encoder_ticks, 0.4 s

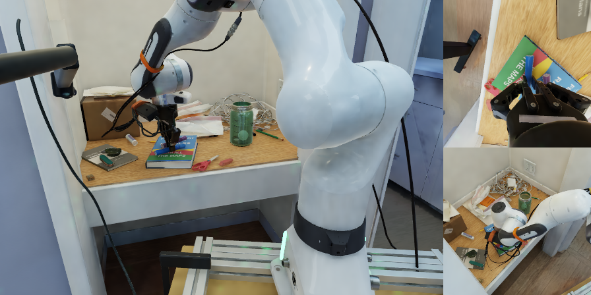R joints 43 42 -4 -96 -1 137 90, 529 428 51, 3 -4 -100, 74 67 0, 17. Camera -465 144 482, 92 9 -39, 10 -99 0
2539,2526,2003,955,2034,3609,3067,17

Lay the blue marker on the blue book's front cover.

2540,2520,2000,948,2034,3605,3065,0
